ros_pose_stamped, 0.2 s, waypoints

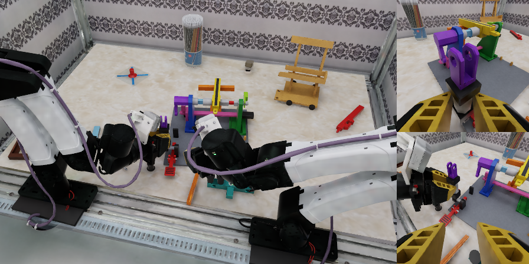R 114 -50 144, 64 64 -42, 71 -71 0, 37. L 187 68 93, 87 -44 -25, -45 -89 0, 23. Camera -433 -181 755, 69 17 -70, 23 -97 -1
right_pose: {position: {x: 0.1144, y: -0.0504, z: 0.1435}, orientation: {x: -0.778, y: -0.324, z: -0.498, w: 0.205}}
right_gripper: {position: 0.0371}
left_pose: {position: {x: 0.1868, y: 0.0677, z: 0.0935}, orientation: {x: 0.768, y: -0.183, z: 0.597, w: 0.142}}
left_gripper: {position: 0.0225}

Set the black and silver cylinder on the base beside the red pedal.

right_pose: {position: {x: 0.1144, y: -0.0503, z: 0.1436}, orientation: {x: -0.778, y: -0.324, z: -0.497, w: 0.205}}
right_gripper: {position: 0.0372}
left_pose: {position: {x: 0.1866, y: 0.0606, z: 0.0943}, orientation: {x: 0.767, y: -0.184, z: 0.597, w: 0.146}}
left_gripper: {position: 0.0000}
